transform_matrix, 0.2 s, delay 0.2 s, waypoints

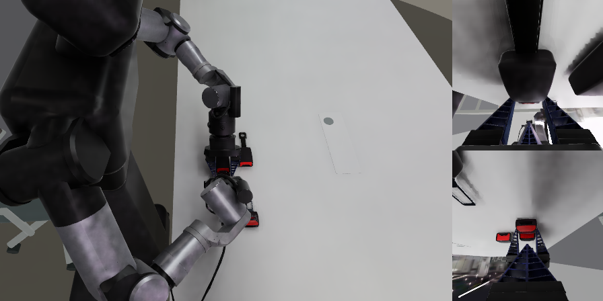R 284 6 71, 2 65 -76, -100 3 0, 0. L 287 46 20, -1 -54 -84, 100 -3 0, 53. Camera 257 -518 960, 4 58 -81, 100 -6 0
right matrix: -0.027 -0.999 0.018 0.284 -0.762 0.033 0.646 0.006 -0.646 0.004 -0.763 0.071; gripper: 0.000
left matrix: 0.026 1.000 -0.012 0.287 0.838 -0.028 -0.545 0.046 -0.545 0.005 -0.838 0.020; gripper: 0.053

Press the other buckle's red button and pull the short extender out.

right matrix: -0.022 -1.000 0.020 0.284 -0.764 0.029 0.645 0.014 -0.645 -0.001 -0.764 0.067
left matrix: 0.023 1.000 -0.012 0.286 0.838 -0.026 -0.545 0.046 -0.546 0.003 -0.838 0.020; gripper: 0.012
